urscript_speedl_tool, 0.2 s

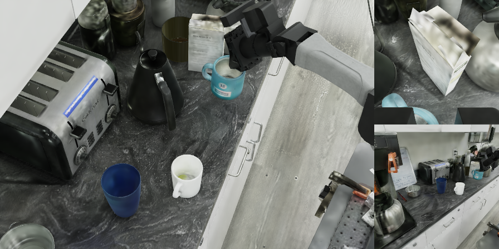R 132 968 916, -50 67 55, 74 0 67, 11. Camera 1072, 1 80 60, 100 -1 0

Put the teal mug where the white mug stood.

speedl(in_tool([-0.011, -0.067, -0.028, -0.08, 0.01, 0.07]), a=5)
rq_move(255)
